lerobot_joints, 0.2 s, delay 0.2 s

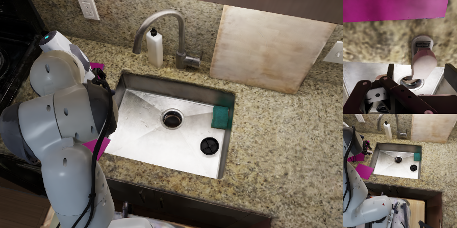R joints 17 29 7 -108 -26 124 134, 562 181 24, -2 -34 -94, 100 -4 -1, 71. Camera -3 -165 1023, 46 5 -89, 12 -99 0
{"j1.pos": 17.4, "j2.pos": 28.7, "j3.pos": 7.0, "j4.pos": -107.9, "j5.pos": -26.3, "j6.pos": 124.4, "j7.pos": 134.0, "grip.pos": 89}

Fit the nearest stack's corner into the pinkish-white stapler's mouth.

{"j1.pos": 17.4, "j2.pos": 28.5, "j3.pos": 7.0, "j4.pos": -108.1, "j5.pos": -26.3, "j6.pos": 124.4, "j7.pos": 134.0, "grip.pos": 38}
